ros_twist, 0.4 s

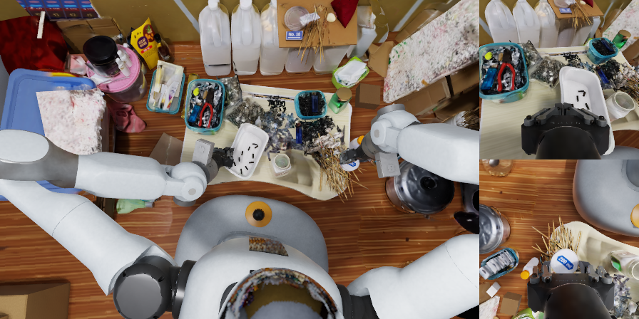R 382 -263 168, 0 0 -100, -25 97 0, 56. L 384 115 130, 55 -30 -78, -25 -95 18, 4. Camera 112 54 1128, 23 3 -97, 13 -99 0

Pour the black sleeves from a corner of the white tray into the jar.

right_twist: {linear: {x: 0.000, y: 0.000, z: 0.000}, angular: {x: 0.00, y: 0.00, z: 0.00}}
right_gripper: {position: 0.015}
left_twist: {linear: {x: 0.040, y: 0.009, z: 0.057}, angular: {x: 0.23, y: 0.18, z: -0.66}}
left_gripper: {position: 0.000}
